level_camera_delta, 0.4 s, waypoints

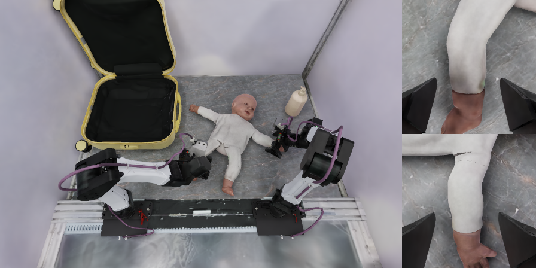R 311 897 478, -72 53 44, 49 -5 87, 87. L -31 897 367, 25 66 71, 94 0 -33, 82. Camera 937, -1 86 50, 100 1 0

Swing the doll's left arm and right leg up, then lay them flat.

R498504498500502508501 L500506498498503500501
